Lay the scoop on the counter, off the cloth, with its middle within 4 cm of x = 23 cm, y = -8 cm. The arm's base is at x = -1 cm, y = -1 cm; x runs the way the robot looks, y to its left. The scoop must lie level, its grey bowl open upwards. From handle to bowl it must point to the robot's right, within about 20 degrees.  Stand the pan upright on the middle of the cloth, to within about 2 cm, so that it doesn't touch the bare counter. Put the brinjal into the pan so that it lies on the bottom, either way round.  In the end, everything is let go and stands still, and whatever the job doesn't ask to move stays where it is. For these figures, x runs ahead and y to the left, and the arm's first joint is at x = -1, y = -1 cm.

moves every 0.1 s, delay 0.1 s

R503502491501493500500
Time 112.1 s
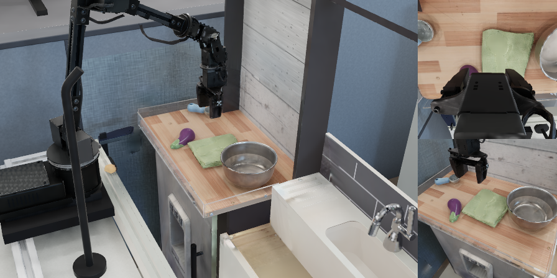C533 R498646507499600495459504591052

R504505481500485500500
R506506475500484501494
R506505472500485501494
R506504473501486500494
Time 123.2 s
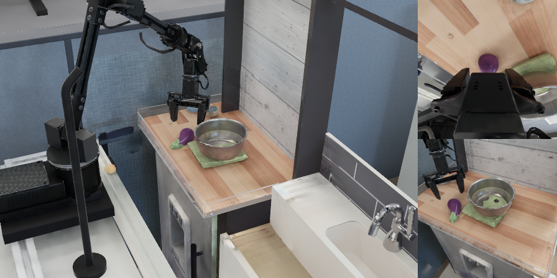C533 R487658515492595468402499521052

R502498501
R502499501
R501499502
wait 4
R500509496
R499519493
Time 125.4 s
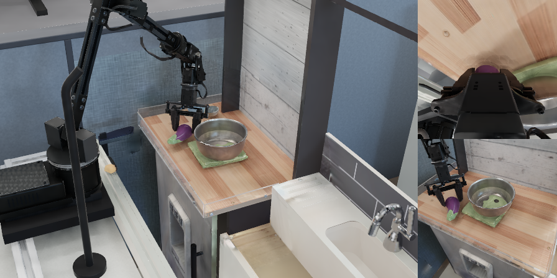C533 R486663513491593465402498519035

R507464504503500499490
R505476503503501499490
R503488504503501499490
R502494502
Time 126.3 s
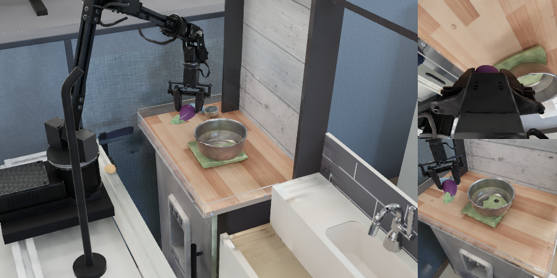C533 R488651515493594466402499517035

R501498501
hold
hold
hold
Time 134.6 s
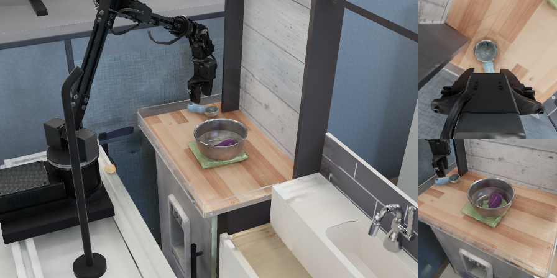C533 R492657542501600503555498584037

hold
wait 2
R500509500500500500494
R499519500500500501494
R499524499
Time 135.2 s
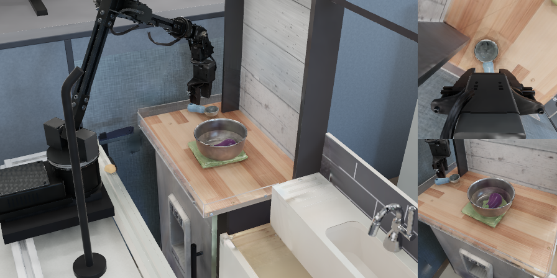C533 R492659542501600503554497584033

R499524499
R499514499500500500469
R499504500500500500469
R499500501501500500483
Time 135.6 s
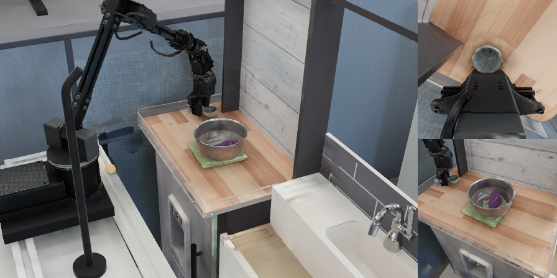C533 R491667541500600501554499584018

R500499501501500500483
R500499501500500500483
R501484501
R500471500
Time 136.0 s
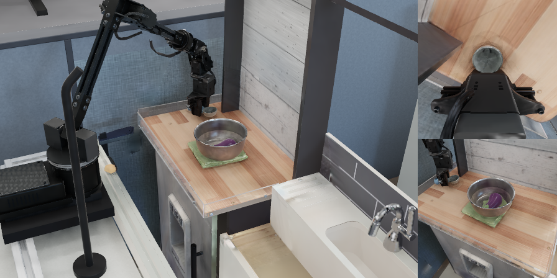C533 R491667541500600501554499584018

R501464497
R502458495503500499490
R503471497503500499490
R503486499
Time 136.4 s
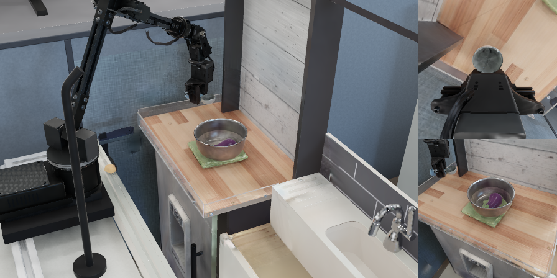C533 R490657540500600501554500584018

R502496499
R501497499
R501496499
R502496499
R501497499
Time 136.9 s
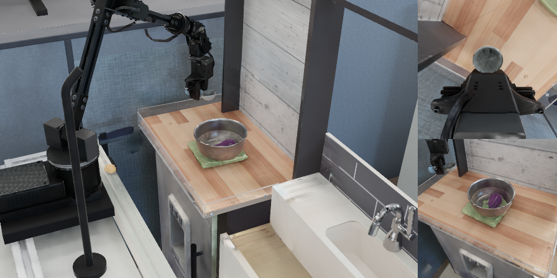C533 R490655540501600502554498584018

R501497500
hold
hold
hold
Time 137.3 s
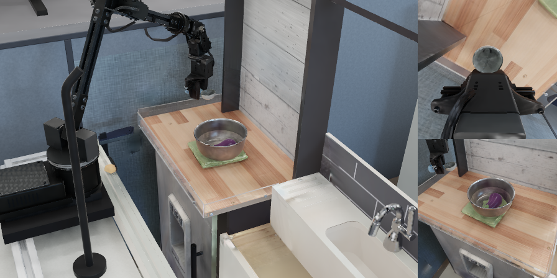C533 R490654540501600502553498584018

R499496486500503499490
R498493471500507500490
R499490466500510500490
R503490465501511499490
R502491464501511499490
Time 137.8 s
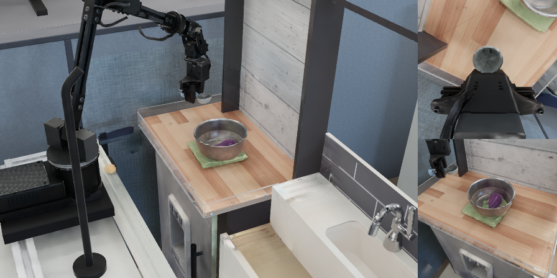C533 R488652530499600500559501581018

R501492465501511499490
R504493464501511499490
R506495463501512499490
R506496464501512499490
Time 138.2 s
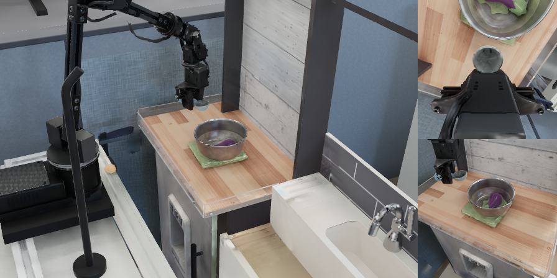C533 R487649516499600500568500573018

R507497463500511499490
R509498462501511499490
R509500463501511500490
R509500463500511500490
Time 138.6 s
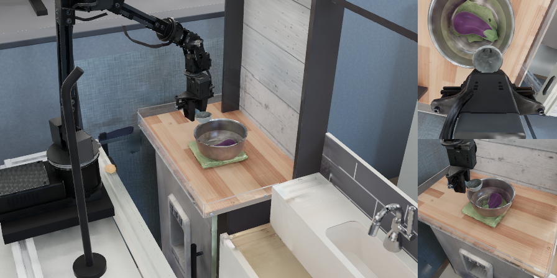C533 R489648502500600500577500564018

R508500462500511499490
R508500464501511499490
R509499463501510499490
R509500462500508499490
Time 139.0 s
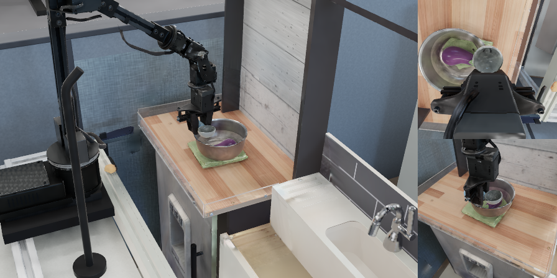C533 R492648488500600500584500554018

R508500462500508499490
R507510465500506499490
R506518467500503499490
R504520471
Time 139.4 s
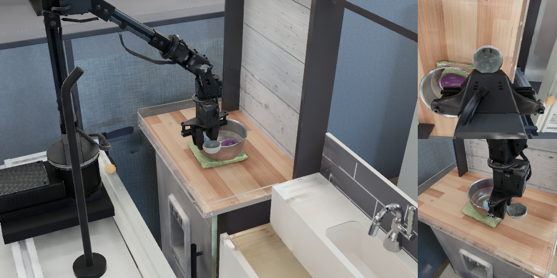C533 R495649476502600501587498549018

R501523482500503502490
R500526492500503502490
R498524497
R498520497
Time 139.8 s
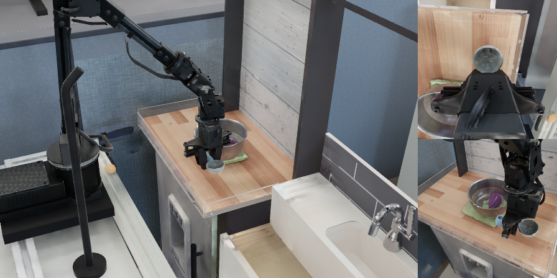C533 R496657469503600501588497548018

R499516498
R498514497
R498512497
R498511498
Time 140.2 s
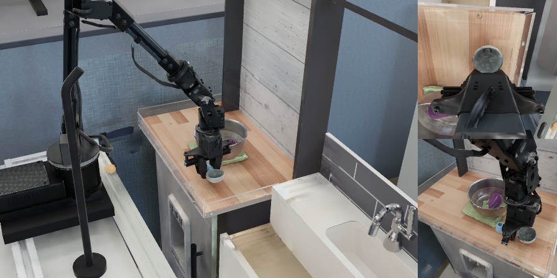C533 R496662469503600500588497548018

R499511498
R499511498
R499510498
R498507498
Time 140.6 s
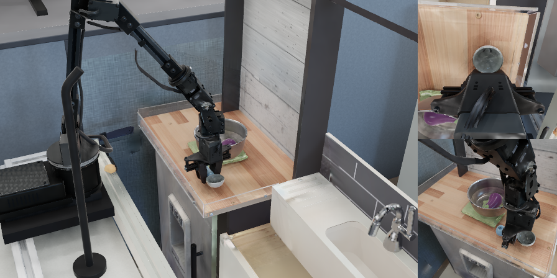C533 R496664469503600500588497548018

R498505498
R499504498
R499504498
R499504498
R499504498
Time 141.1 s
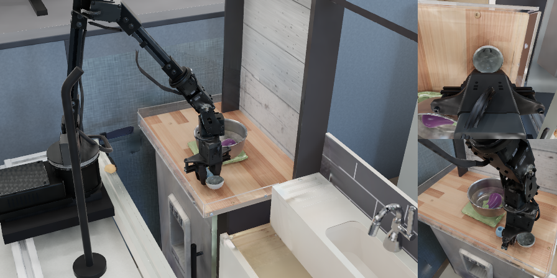C533 R496665469502600500588498548018

R499503498
hold
hold
hold
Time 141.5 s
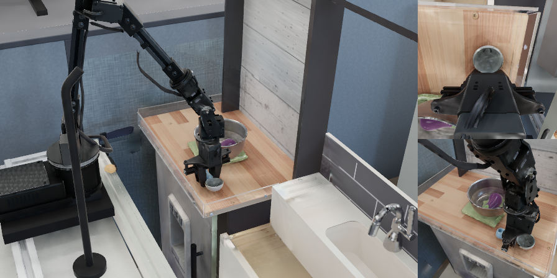C533 R496666468502600500588498548018

hold
R500500500500500500517
R500500500500500500517
R500500500500500500513
hold
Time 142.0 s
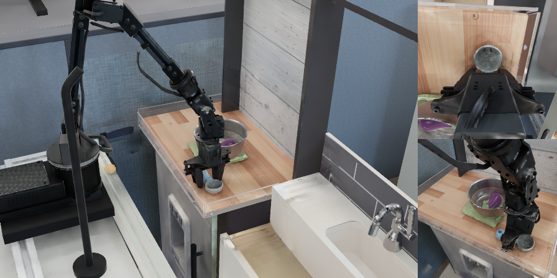C533 R496666468502600500588498548033

hold
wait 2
R500480500
R500460500
R503448501
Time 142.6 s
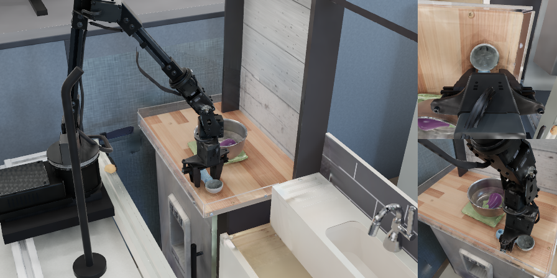C533 R494664468498600500588502547033

R507444502501500495500
R508464502501500495500
R506484501501500496500
R503494500
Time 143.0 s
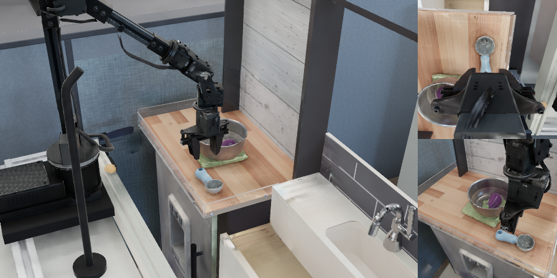C533 R494649468500600500588500547033

R502495500
R503495501
R503495501
R502496501
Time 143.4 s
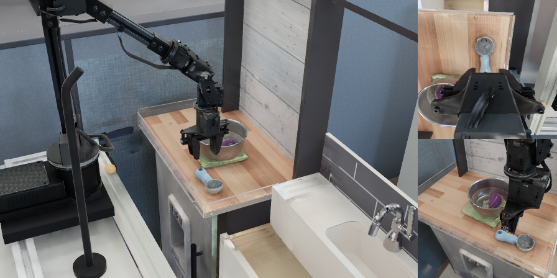C533 R495648468500600500588500547033

R501497501
hold
hold
hold
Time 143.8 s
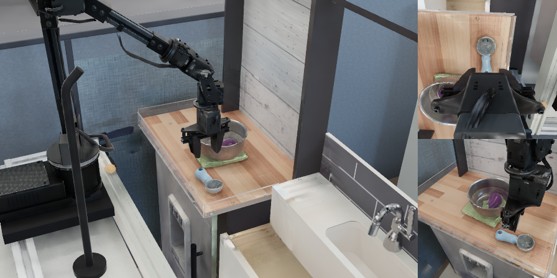C533 R495648468501600500588499547033

hold
hold
hold
hold
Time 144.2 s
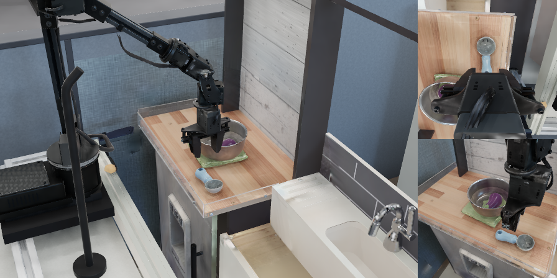C533 R495648468501600500588499547033

hold
hold
hold
hold
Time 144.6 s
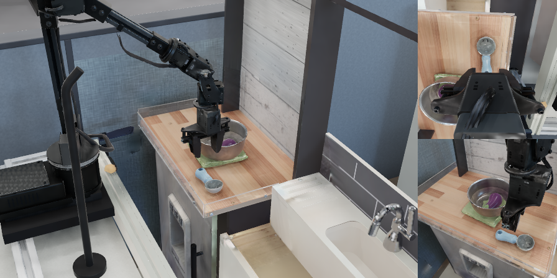C533 R495647468501600500588499547033

hold
hold
hold
hold
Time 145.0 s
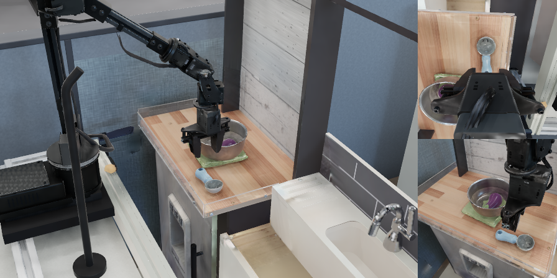C533 R495647468501600500588499547033

done
